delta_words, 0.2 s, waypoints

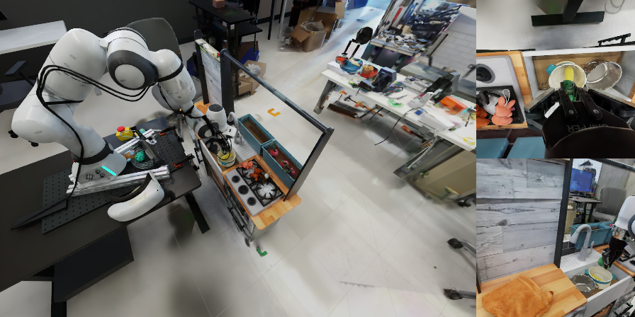R -96 851 682, 4 100 2, -50 0 87, 23. Camera 995, -1 81 59, 100 1 0

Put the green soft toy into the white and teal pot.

R right 2 down 62 away 2 cw 8 close 23
